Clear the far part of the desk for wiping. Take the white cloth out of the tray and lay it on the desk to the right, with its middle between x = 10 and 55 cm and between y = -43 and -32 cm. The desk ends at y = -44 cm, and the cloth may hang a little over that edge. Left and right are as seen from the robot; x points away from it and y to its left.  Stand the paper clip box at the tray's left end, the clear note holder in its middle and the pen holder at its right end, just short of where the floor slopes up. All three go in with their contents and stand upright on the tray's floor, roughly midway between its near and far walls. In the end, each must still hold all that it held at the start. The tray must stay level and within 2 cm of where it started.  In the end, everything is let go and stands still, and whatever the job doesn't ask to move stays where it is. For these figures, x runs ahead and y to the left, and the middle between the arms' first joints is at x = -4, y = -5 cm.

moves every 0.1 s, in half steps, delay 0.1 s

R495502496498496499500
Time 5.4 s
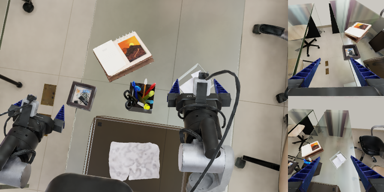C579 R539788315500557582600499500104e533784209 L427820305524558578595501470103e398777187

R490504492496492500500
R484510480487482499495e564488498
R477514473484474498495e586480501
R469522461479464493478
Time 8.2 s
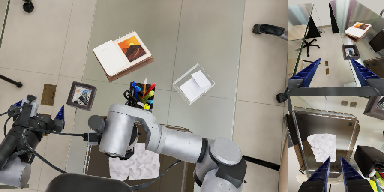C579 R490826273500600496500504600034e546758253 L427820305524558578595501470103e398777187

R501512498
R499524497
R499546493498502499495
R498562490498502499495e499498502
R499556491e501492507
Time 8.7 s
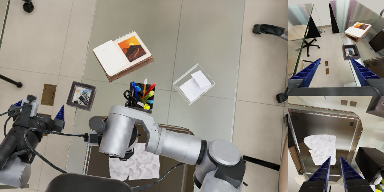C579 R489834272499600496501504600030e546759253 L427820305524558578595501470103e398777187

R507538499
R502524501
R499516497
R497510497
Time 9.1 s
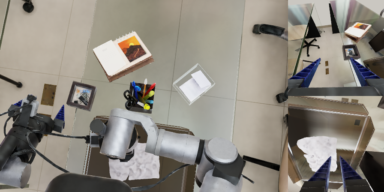C579 R490840273500600496501504600030e545758253 L427820305524558578595501470103e398777187

R499506497
R497504497499498502470e501492507
R496502498499500502470e501490507
R503500503501500498484
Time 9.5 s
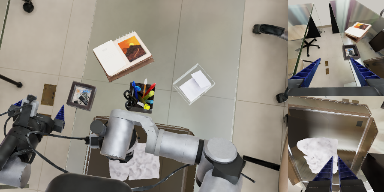C579 R490840272500600496501504600009e545758253 L427820305524558578595501470103e398777187

R502500501500500500492
R500500500500500500492
R498500499500500500492
R498496499
R498492499
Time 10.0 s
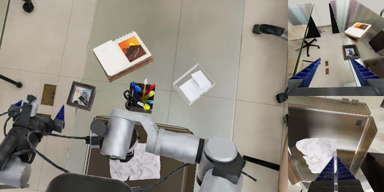C579 R490840272500600496501504600009e545757254 L427820305524558578595501470103e398777187

R500480500
R499472502
R501458503
R501448503
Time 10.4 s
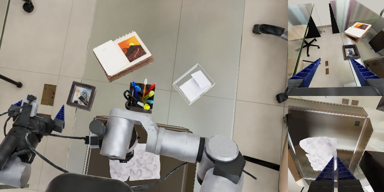C579 R490835272500600496501504600009e546755255 L427820305524558578595501470103e398777187

R500456504e508462523
R498470504e506462522
R503486503
R502496501
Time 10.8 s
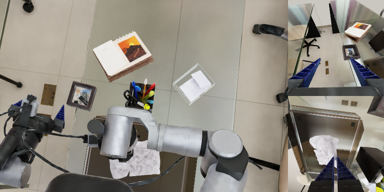C579 R490829272500600496501504600009e547750258 L427820305524558578595501470103e398777187

hold
hold
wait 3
R505500498500506500492
R510500498500510500492
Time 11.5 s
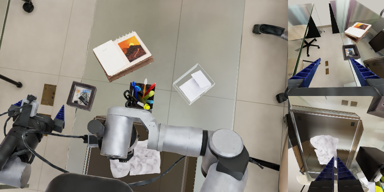C579 R490828272500600496502504600009e548750258 L427820305524558578595501470103e398777187

R521498491500522500492
R530498486500534500492
R539498479500542500492e541488485
R542496476502548501492e547486481
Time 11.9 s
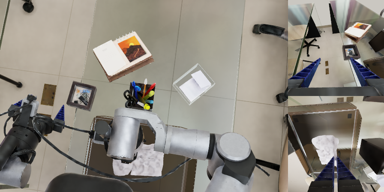C579 R496828269499600496526504597009e554750255 L427820305524558578595501470103e398777187

R546496478503548499492
R542498476500548500492
R544498477500550500492
R546496478500550500492
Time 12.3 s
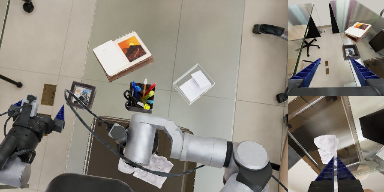C579 R505827265498600498559502581009e563748249 L427820305524558578595501470103e398777187

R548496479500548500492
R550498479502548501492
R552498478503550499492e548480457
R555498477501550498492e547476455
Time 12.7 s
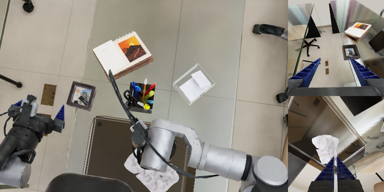C579 R516827261499600500585501553009e573746240 L427820305524558578595501470103e398777187

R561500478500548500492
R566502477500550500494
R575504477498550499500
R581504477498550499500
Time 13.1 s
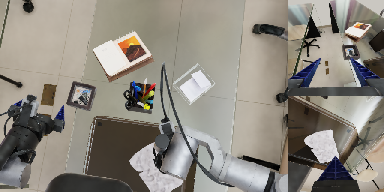C579 R529827256499600500598501520000e581741231 L427820305524558578595501470103e398777187

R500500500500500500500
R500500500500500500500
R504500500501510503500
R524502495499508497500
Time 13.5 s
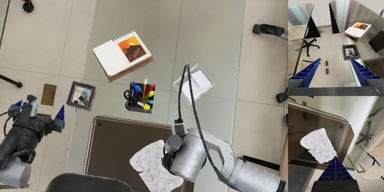C579 R534827255500600500599500510000e584739226 L427820305524558578595501470103e398777187

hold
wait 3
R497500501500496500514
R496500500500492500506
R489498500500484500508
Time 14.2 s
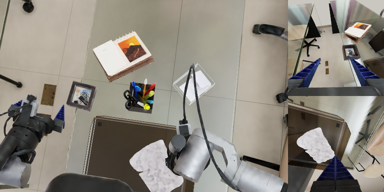C579 R534827255499600500599501513007e585738226 L427820305524558578595501470103e398777187

R486496498499476502505
R478494500498466504521
R477494499498460504517
R477494499501464503513
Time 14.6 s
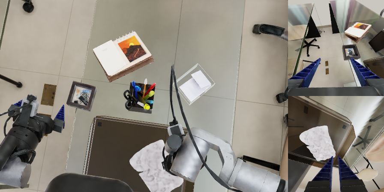C579 R530826255497600499594503535026e583738228 L427820305524558578595501470103e398777187

R481496499499470502506
R487496499499480502500
R492498499500488500500
R496500498500494500500
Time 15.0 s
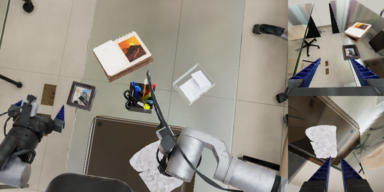C579 R527826255496600498588504548031e582739230 L427820305524558578595501470103e398777187

hold
hold
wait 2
R500510500
R500522500501498498500
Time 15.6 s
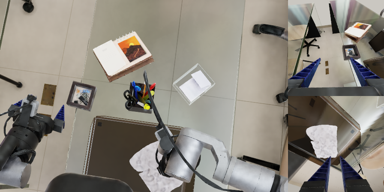C579 R527826255496600498587504549031e582740230 L427820305524558578595501470103e398777187

R499546497
R500564496
R500556494
R500540494
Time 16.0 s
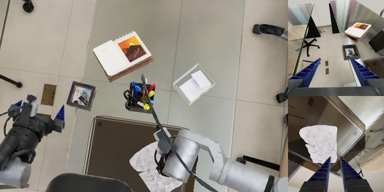C579 R527836255497600499587503550031e580744230 L427820305524558578595501470103e398777187

R499524497
R499516497
R498510499
R499508497
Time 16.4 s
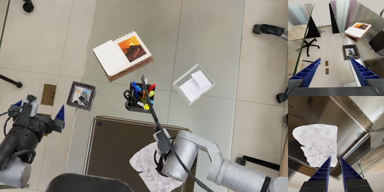C579 R527840255497600499587503550031e579746230 L427820305524558578595501470103e398777187

R501504498
hold
hold
hold
R501502498500498500468
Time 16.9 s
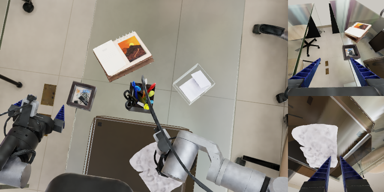C579 R527840255497600499587503550031e579747229 L427820305524558578595501470103e398777187

R501502498500498500468
R500502500500500500482
R500500500500500500491
R498500499500500500491
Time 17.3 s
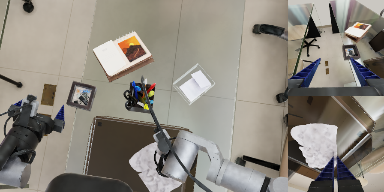C579 R527841255497600499586503550009e579747229 L427820305524558578595501470103e398777187

R498500499500500500491
R498496499
R500492500
R500480500
R503470503
R502456505
